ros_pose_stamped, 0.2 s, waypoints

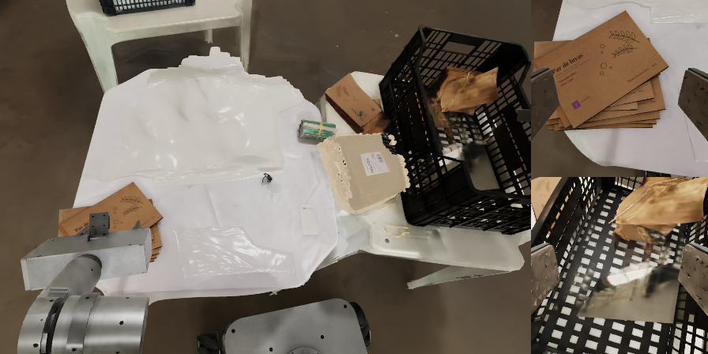R 461 -485 321, 64 -5 -77, 6 -99 11, 78. L 368 448 147, 56 2 -83, -1 -100 -3, 78. Camera 176 295 725, 41 -24 -88, -19 -96 18
right_pose: {position: {x: 0.4609, y: -0.4851, z: 0.3208}, orientation: {x: 0.939, y: 0.048, z: 0.339, w: 0.042}}
right_gripper: {position: 0.0780}
left_pose: {position: {x: 0.3680, y: 0.4483, z: 0.1472}, orientation: {x: -0.957, y: 0.009, z: -0.290, w: 0.015}}
left_gripper: {position: 0.0780}

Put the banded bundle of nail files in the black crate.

right_pose: {position: {x: 0.4461, y: -0.4737, z: 0.3173}, orientation: {x: 0.947, y: 0.029, z: 0.321, w: 0.020}}
left_pose: {position: {x: 0.3666, y: 0.4460, z: 0.1470}, orientation: {x: -0.957, y: 0.009, z: -0.290, w: 0.015}}
